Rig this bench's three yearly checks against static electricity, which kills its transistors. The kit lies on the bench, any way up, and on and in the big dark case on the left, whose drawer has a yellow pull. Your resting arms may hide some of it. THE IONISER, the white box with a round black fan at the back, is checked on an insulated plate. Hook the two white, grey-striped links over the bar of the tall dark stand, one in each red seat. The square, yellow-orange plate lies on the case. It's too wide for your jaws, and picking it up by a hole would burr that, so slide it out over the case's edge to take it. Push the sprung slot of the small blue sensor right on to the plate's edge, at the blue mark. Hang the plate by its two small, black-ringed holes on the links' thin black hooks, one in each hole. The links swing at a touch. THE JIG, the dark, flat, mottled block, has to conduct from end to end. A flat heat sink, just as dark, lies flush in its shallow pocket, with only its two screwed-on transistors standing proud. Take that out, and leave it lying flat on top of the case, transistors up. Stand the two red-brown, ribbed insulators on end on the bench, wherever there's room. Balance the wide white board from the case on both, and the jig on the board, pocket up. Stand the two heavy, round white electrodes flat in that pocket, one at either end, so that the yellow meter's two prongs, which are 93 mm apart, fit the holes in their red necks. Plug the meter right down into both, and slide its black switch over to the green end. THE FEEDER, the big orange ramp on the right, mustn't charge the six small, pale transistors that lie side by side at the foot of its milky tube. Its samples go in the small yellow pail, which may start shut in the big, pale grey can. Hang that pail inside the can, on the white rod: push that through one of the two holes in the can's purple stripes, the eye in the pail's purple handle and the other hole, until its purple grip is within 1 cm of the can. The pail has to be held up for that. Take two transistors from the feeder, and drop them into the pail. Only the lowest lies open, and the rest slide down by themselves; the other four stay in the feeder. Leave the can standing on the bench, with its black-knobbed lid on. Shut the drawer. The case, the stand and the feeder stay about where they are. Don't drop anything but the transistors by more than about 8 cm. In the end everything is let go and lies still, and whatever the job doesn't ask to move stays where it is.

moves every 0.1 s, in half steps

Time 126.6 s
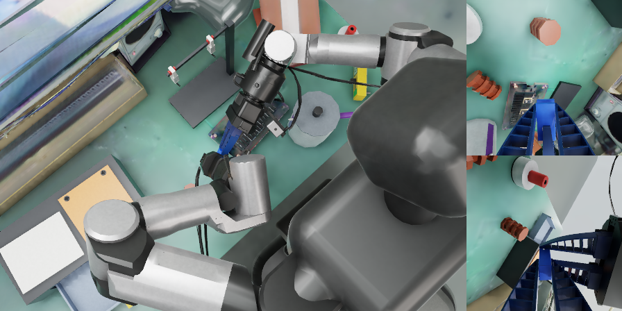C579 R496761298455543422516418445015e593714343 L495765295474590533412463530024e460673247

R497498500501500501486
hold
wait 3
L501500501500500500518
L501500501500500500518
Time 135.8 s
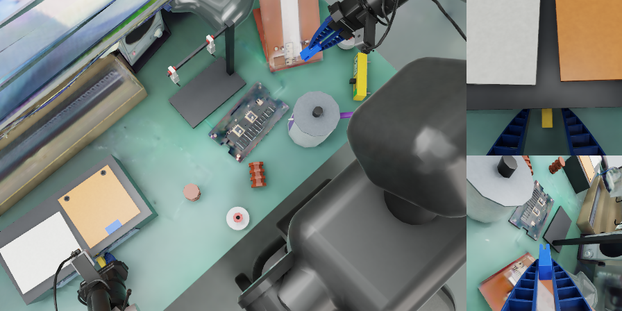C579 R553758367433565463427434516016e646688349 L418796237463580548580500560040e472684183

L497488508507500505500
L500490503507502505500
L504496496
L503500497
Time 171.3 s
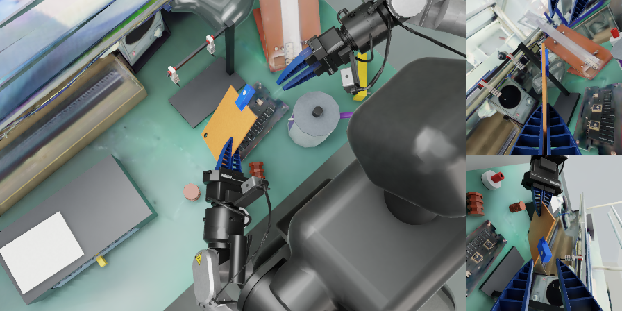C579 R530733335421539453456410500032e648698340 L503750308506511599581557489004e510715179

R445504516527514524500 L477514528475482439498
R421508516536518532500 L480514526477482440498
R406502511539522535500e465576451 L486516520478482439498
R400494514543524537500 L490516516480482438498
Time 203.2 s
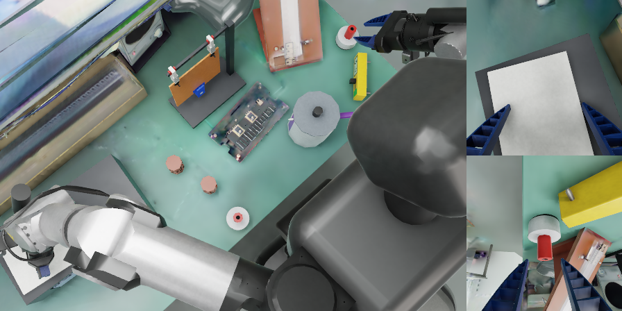C579 R591781392448576539441500419046e665683328 L384779242459588477463507592101e460673249

L515502481
L517502477497496500500
L519502473
L519502473e495482488
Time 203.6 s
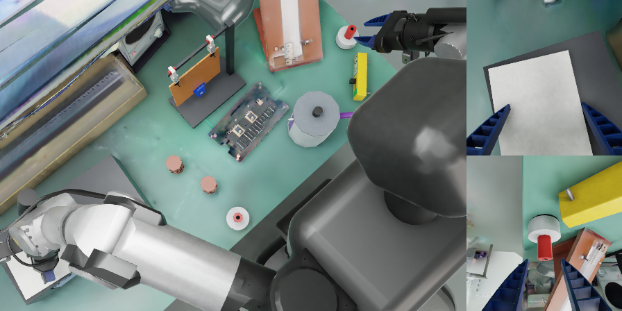C579 R591781392448576538441500419046e665683328 L387779239459588476461507592101e460669249

L520502472497496497500e492482485
L521504476
L520504477
L516502478
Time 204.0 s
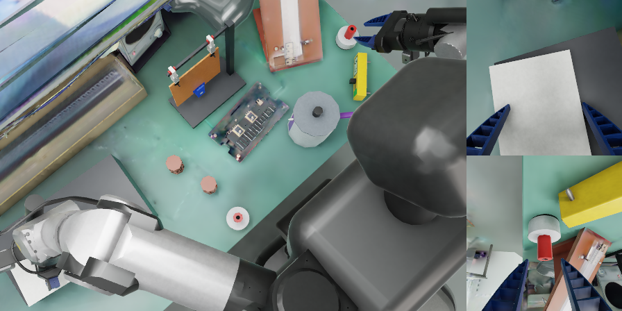C579 R591781392448576538441500419046e665683328 L389779236460588476460507591102e459666248

L514502477499496499500
L516502475
L516502475
L514502477
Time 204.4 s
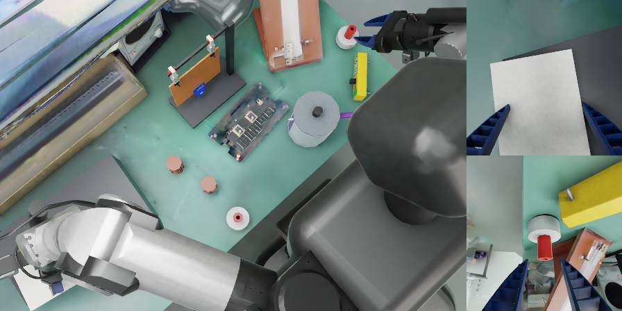C579 R591781392448576538441500419046e665683328 L391779233460589476459506591102e459665248

L513502478
L513502478496496498500
L511502479e495496488
L505494490e495492486
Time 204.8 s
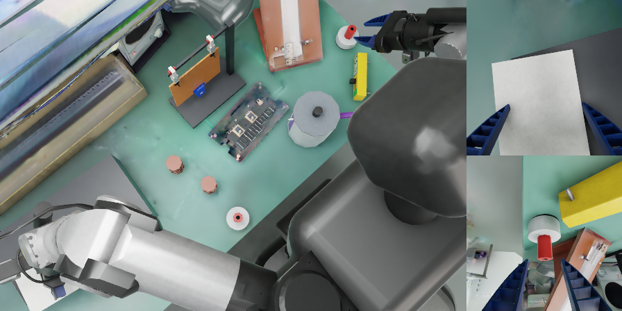C579 R591781392448576538441500419046e665683328 L393778230461588474458508590102e459663247

L500488503
L497478508
L495472507
L497480500
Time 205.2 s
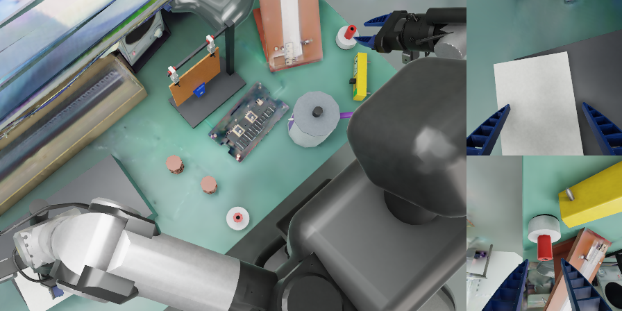C579 R591781392448576539441500419046e665683328 L393775231462589474457508590102e459660246

L497492497
hold
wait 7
L507486496510502502500
L513472491520504504500
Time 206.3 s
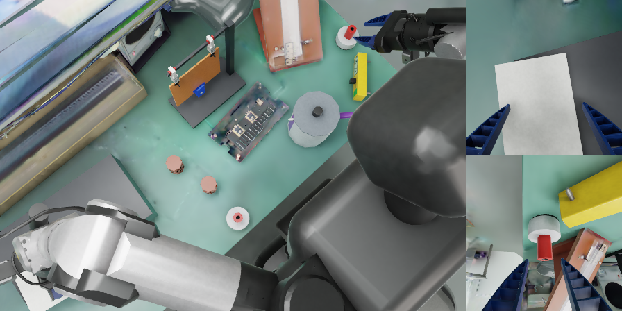C579 R591781392448576539441500419046e665683328 L393772230460589479459503591102e459655243

L527446479535508506500
L538426477548510509500
L543416462554514513460
L540414464560518519460e530432338
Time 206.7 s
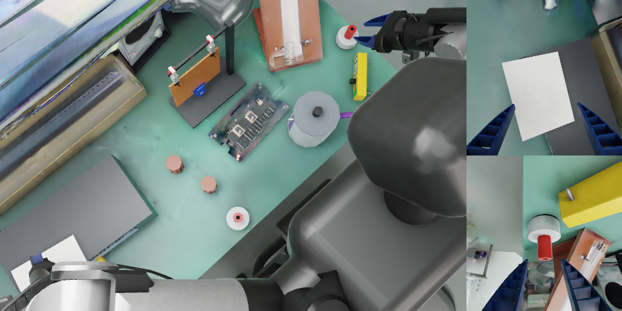C579 R591781392448576539441500419046e665683328 L400757225452586515471468590078e462639223

L531432459554520522460e532474349
L520450459545524524460
L519472462538520522473
L522490459533514522489
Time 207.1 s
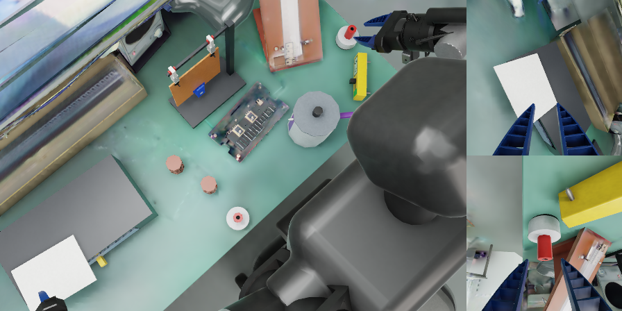C579 R591781392448576539441500419046e665683328 L405748218444567549493437578030e468641196

L534514460531510520500
L544534456531506518500
L546548465536498519500
L544554472538492519500
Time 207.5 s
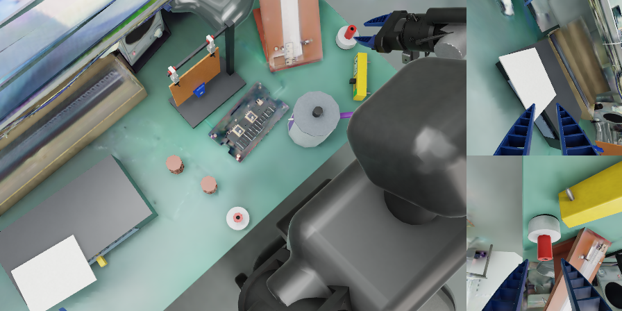C579 R591781392448576539441500419046e665683328 L415756210438545564505421561029e480662173

L533552492540484515500
L522552504539478511500
L510550526542470508500
L502554538545462506500
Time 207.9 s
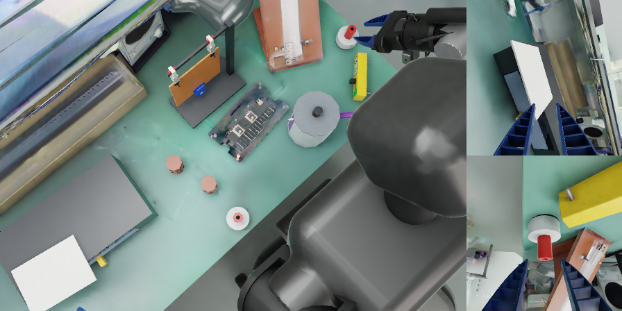C579 R591781392448576539441500419046e665683328 L419767211424522561503407536029e495690168

L499548544546460504500
L496546541544462504500
L494536532537468505500
L495530528530474503500
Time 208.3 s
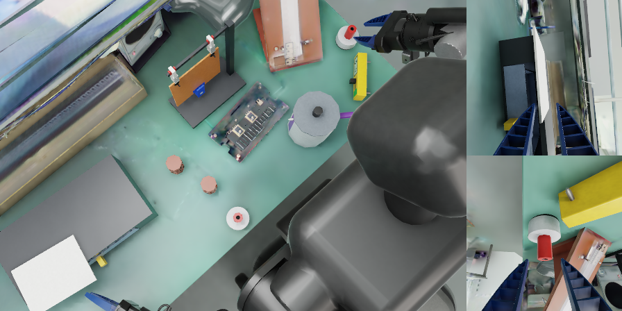C579 R591781392448576539441500419046e665683328 L419777218410505544499400509029e504712178

L493518517521482503500
L495512512515486502500e519536534
L494504502507492502500e515518516
hold
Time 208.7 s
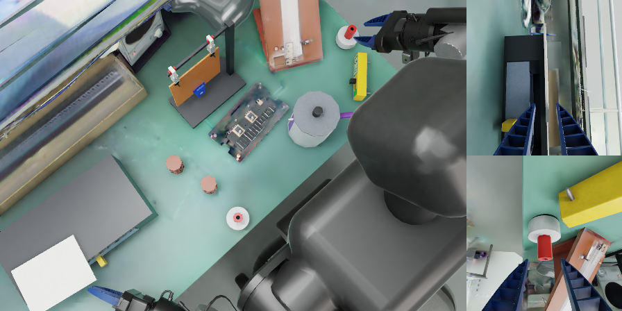C579 R591781392448576539441500419046e665683328 L419779221407500537500400500029e507719184

L496496496
L497498497
L497496497
L499498499
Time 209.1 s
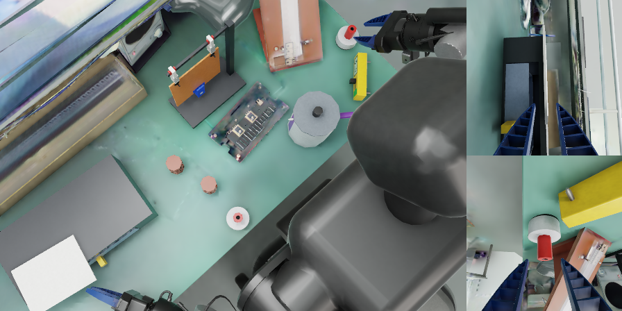C579 R591781392448576539441500419046e665683328 L419779221407500536500400500029e507719184

hold
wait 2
L487500503
L475500508
L461498516
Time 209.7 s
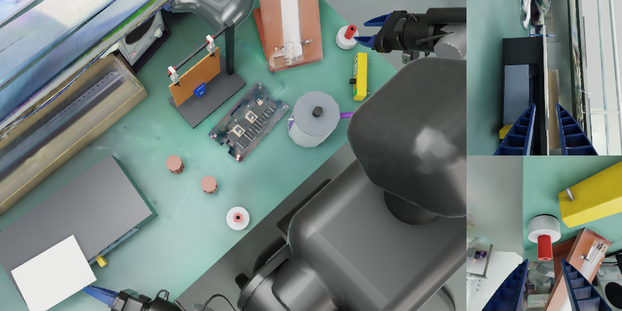C579 R591781392448576539441500419046e665683328 L416779222407500537500400500029e505719186

L454498517
L456496517
L464496516
L472498511
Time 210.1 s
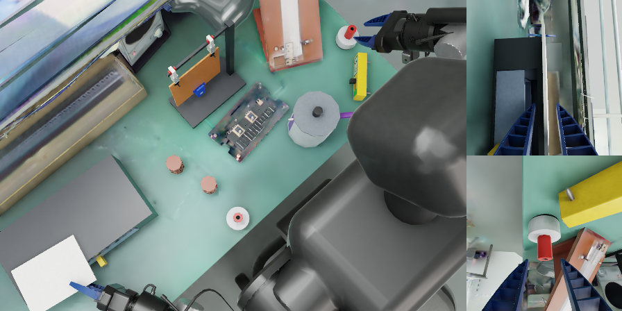C579 R591781392448576539441500419046e665683328 L408779224407500536500400500029e501720190

L480498507
L490500504
hold
L501500501500500500472
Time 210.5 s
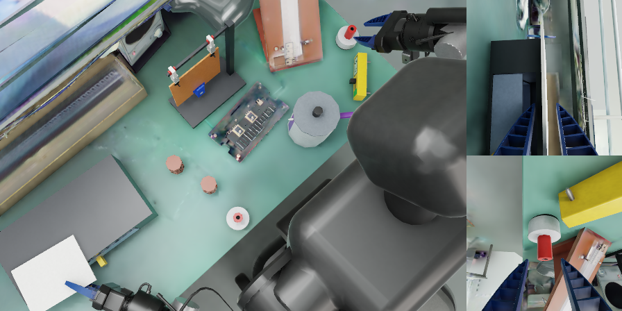C579 R591781392448576539441500419046e665683328 L406779225407500536500400500022e500721191

L501500504500500500472
L500500503500500500486
L500500500
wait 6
L509484498
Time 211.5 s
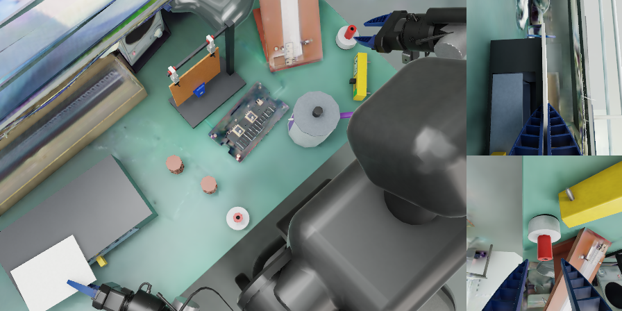C579 R591781392448576539441500419046e665683328 L406778225407500536500400500004e500720190

L514466495
L523454499499508499497
L532452509499516499497
L549454529496528498497
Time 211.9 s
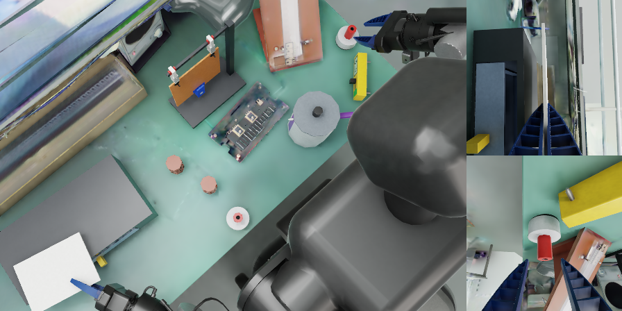C579 R591781392448576539441500419046e665683328 L412769228410501544500400501004e502712179

L562456546493538498497
L577474560493538498497
L586492568494534500497e513480478
L594500577496534498497e519492486
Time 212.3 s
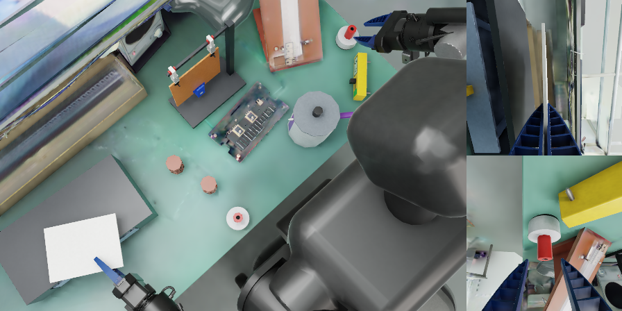C579 R591781392448576539441500419046e665683328 L429765241425503566500400506004e502705172

L596500578496532498497
L598500581496534498497
L603502583496536498497
L601500581497536500497
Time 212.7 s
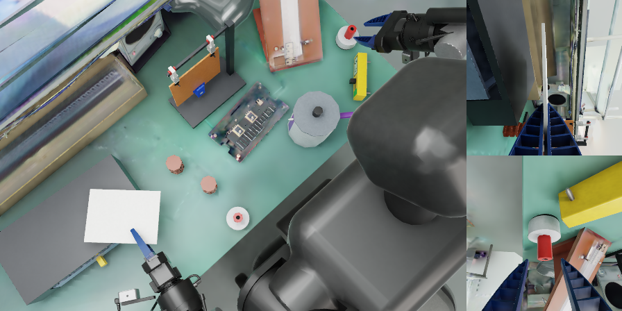C579 R591781392448576539441500419046e665683328 L449765258444506582501400508004e502703171

L602498586497536500497e505506503
L594502580497532500497e505510506
L581502570497528500497
L573522561497532500497
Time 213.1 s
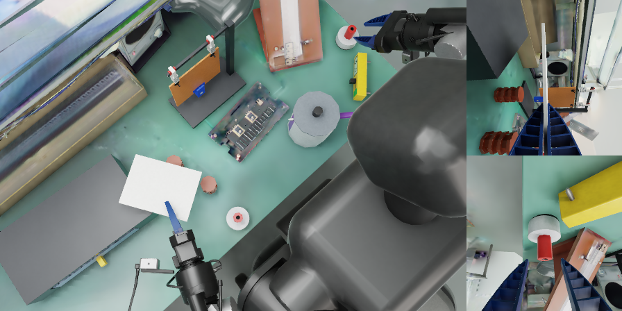C579 R591781392448576539441500419046e665683328 L468767274465508593503401510004e501706173

L565538555499534501497
L547552541497530503497
L538552534499526501497e484538546
L525542523499518501497e492530536
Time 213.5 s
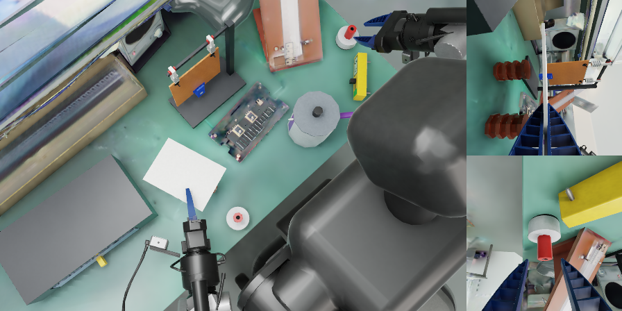C579 R591781392448576539441500419046e665683328 L478776281484510598506401511004e497711181

L517530517499512501497
L508514509500506500497
L502502506
L501500501
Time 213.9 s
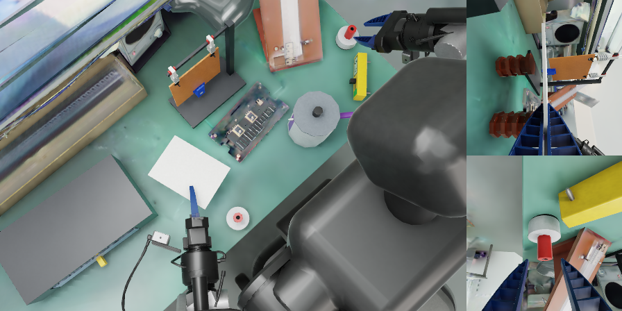C579 R591781392448576539441500419046e665683328 L480779283488510599507401511004e496714184

hold
L501510501
L503520503
L503522503
L503520503
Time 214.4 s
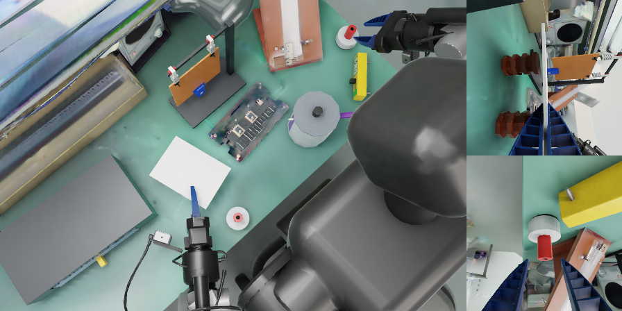C579 R591781392448576539441500419046e665683328 L480782283488510599507401511004e497716187

L501516501
L501512501
L500506500
hold
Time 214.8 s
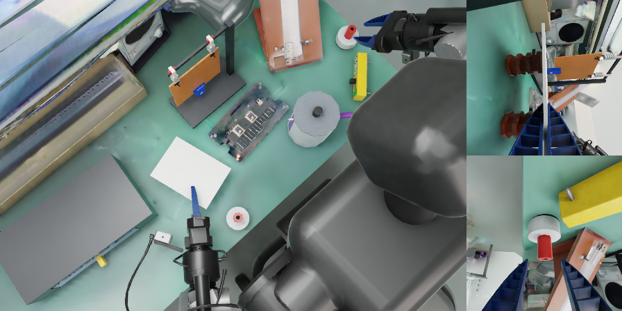C579 R591781392448576539441500419046e665683328 L480784283488509599507401510004e497718188

hold
hold
L500502500500502500533
L500502500500502500533
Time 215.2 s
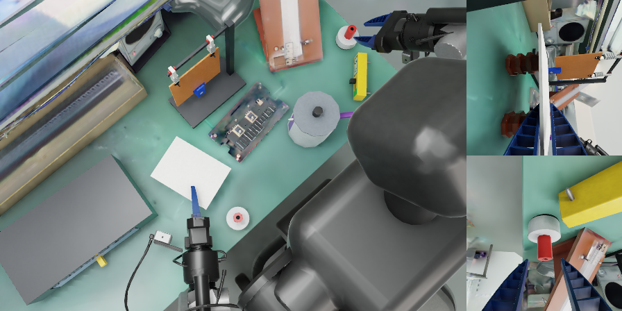C579 R591781392448576539441500419046e665683328 L480784283488510599507401510022e497718189

L500500500500500500524
L501500501500500500505
hold
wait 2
L503498482
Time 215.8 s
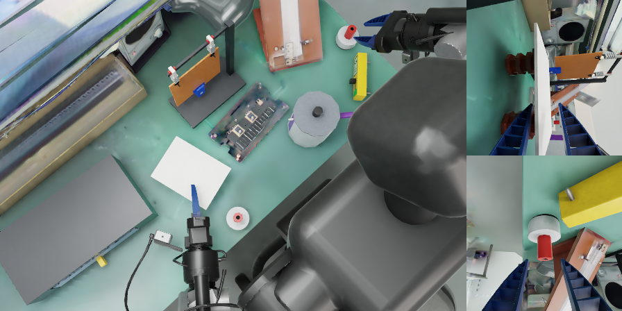C579 R591781392448576539441500419046e665683328 L480784283489509599507401510036e497717188

L504496462
L505496445496500498500
L505492439
L493484456491504492500
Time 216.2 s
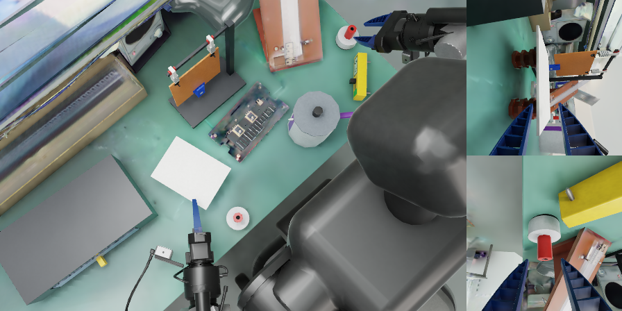C579 R591781392448576539441500419046e665683328 L481783273489512599505401513036e496712183

L482478473482508486500
L472466498474514483500
L468462512466516482500
L480462531462518493500
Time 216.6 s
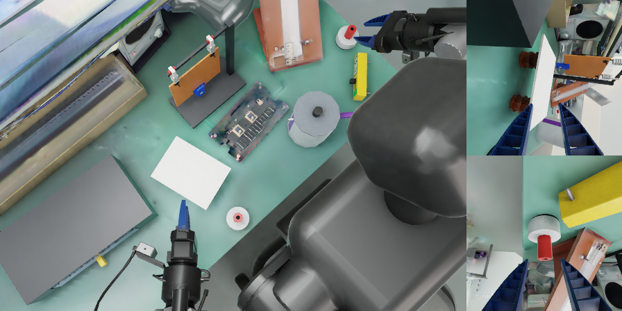C579 R591781392448576539441500419046e665683328 L476778273501534594495406534036e483696178

L499468541460518503500
L508472546464516508500
L510476542471514510500
L512480540474514510500
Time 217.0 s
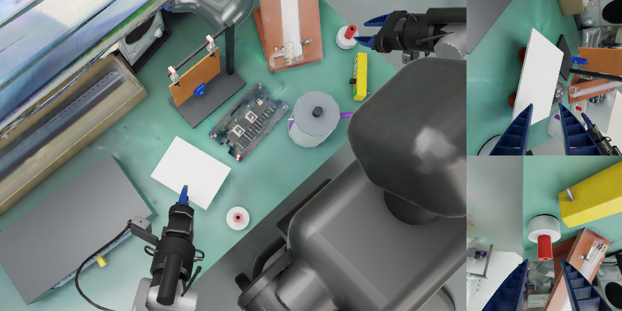C579 R591781392448576539441500419046e665683328 L477774280508558581504419558036e473683182

L510482539473514508500
L520484544474516507500
L527488546475518508500
L531488547475520508500
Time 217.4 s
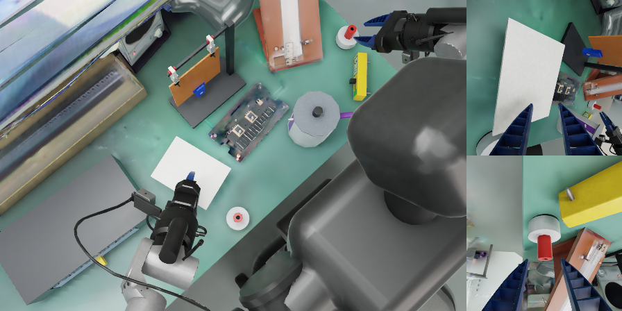C579 R591781392448576539441500419046e665683328 L481773288512574566515433572036e465678193

L530488549477520507500
L552494568471526507500
L573502585465534509500e465524654
L580512597466536516500e483540683
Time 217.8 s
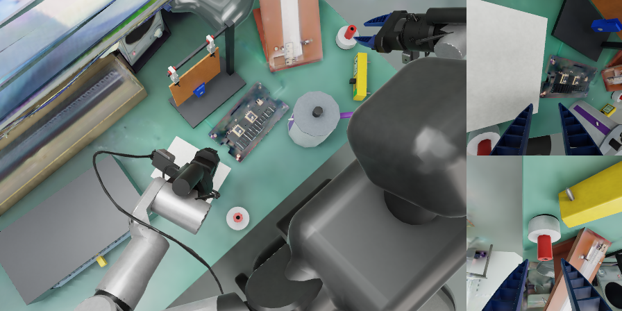C579 R591781392448576539441500419046e665683328 L493774301518588543534453582036e459682217

L569526594469536528500
L569544581471530534500
L559554573475526541500
L547550557481520538500
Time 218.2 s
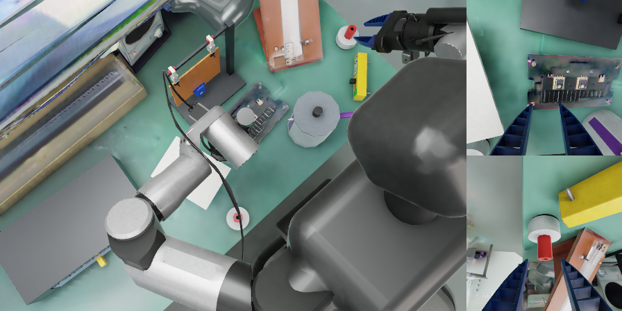C579 R591781392448576539441500419046e665683328 L506783317501598521559483579036e468691253

L540542545484516533500
L522532528489512523500
L517520522493510517500
L502510511498504510500
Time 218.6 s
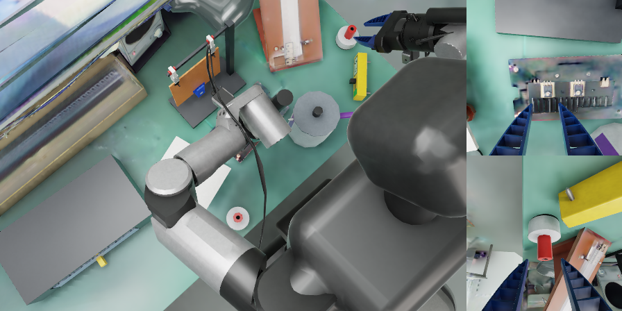C579 R591781392448576539441500419046e665683328 L511789322487598514566498575036e479695268

L501502504e507510502
L496500498
hold
hold
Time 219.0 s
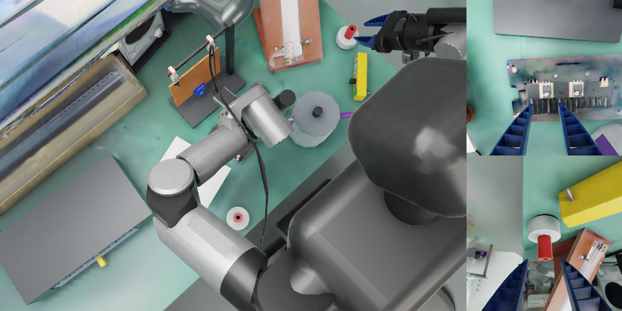C579 R591781392448576539441500419046e665683328 L511789323486598515566498575036e480696268

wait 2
L497516505
L494534508
L497538505
L497536503
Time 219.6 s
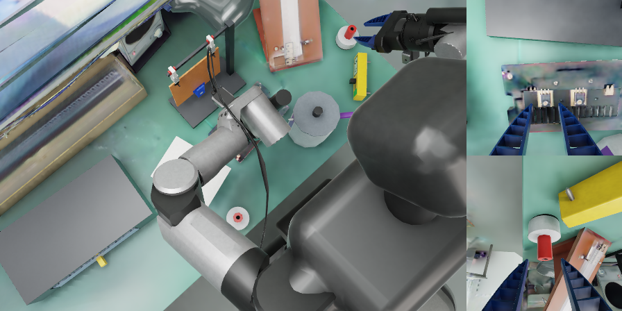C579 R591781392448576539441500419046e665683328 L510795324486598515566498575036e482699268

L499528501
L499520499
L501516499
L500516500
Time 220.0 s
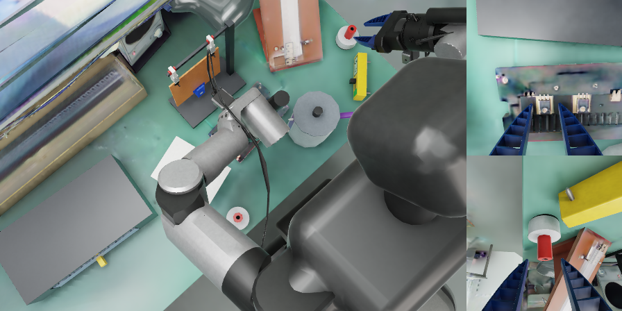C579 R591781392448576539441500419046e665683328 L509799325486598515566498575036e484700268

L500512497
L500506497
L500502497497502500465
L501502499497502500465
